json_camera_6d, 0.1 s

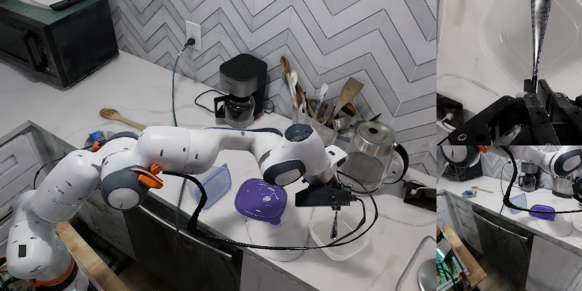R 360 184 1140, 46 64 61, -84 11 52, 7. Camera 1055, 0 -71 -70
{"arm": {"position": [0.360, 0.184, 1.140], "rotation": [-0.269, 0.762, -0.589, -0.845, 0.107, 0.525], "gripper": 0.007}}

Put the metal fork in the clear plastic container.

{"arm": {"position": [0.378, 0.196, 1.155], "rotation": [-0.210, 0.835, -0.509, -0.861, 0.089, 0.501], "gripper": 0.000}}
